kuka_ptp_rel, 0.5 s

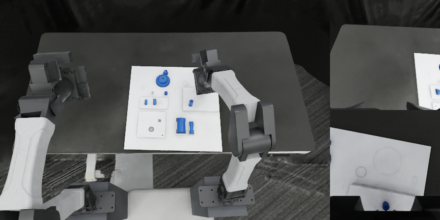R joints 7 109 76 -33 1 0, 401 -205 44, 41 4 -91, 11 -99 1, 25. L joints 0 73 72 -41 0 -1, 339 249 225, 74 0 -67, 1 -100 1, 74. Camera -39 -22 909, 39 -2 -92, -5 -100 1

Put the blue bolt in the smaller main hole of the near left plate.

R: PTP_REL {A1 -0.08, A2 0.83, A3 0.59, A4 -0.35, A5 -0.15, A6 -0.01}
R: GRIP(25.7)
